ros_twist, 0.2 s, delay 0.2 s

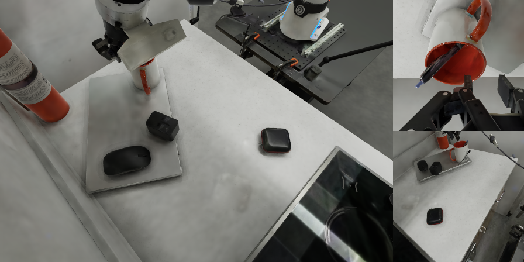R 711 -125 147, 0 -43 -90, 100 0 0, 35. Camera 861 312 530, -32 -35 -88, -74 67 0

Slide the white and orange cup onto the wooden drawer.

twist: {linear: {x: 0.004, y: 0.011, z: -0.067}, angular: {x: 0.00, y: 0.00, z: 0.00}}
gripper: {position: 0.035}
